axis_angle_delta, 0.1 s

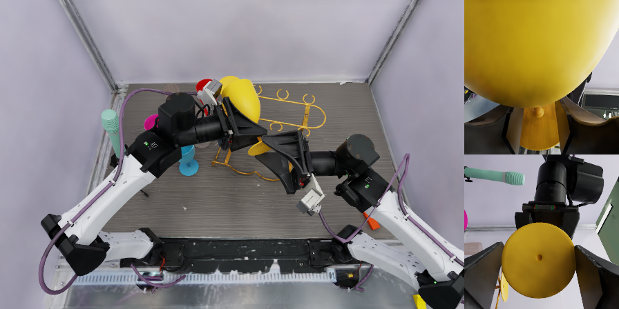R 153 -38 415, -6 99 9, -5 -10 99, 75. L 193 -26 424, 31 -94 -16, -9 -20 98, 32. Camera -170 25 965, 50 2 -87, -1 -100 -2

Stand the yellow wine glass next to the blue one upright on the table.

right position: 0.0 0.0 0.1; rotation: 0.71 -0.13 -0.69 0.1; gripper: 3.4
left position: 0.0 0.1 0.0; rotation: 1.00 0.09 0.02 0.6; gripper: 0.0
